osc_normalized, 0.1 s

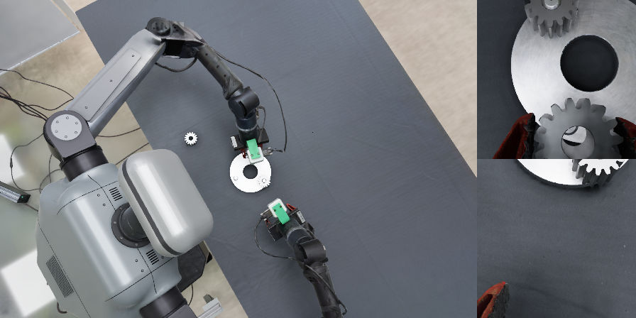R 330 -168 81, -1 49 -87, 100 2 0, 70. L 361 38 68, -14 -48 -86, -96 27 1, 42. Camera 246 -61 1231, 6 9 -99, 86 -52 0

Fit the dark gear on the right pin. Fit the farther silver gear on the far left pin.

[0.000, 0.000, 0.000, 0.000, 0.000, 0.000, -0.66, -0.005, -0.003, -0.007, 0.000, 0.000, 0.000, 1.00]
